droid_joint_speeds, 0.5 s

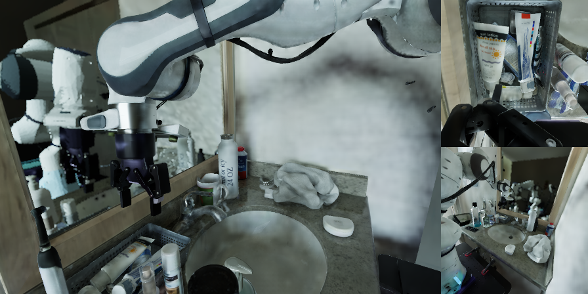R joints 15 27 1 -83 8 109 -81, 651 219 176, -7 13 -99, -100 -6 6, 88. Camera 288 454 414, 54 -80 -26, -84 -55 -4

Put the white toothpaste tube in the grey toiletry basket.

[-0.01, 0.00, 0.01, 0.00, 0.00, 0.00, 0.00, 0.00]
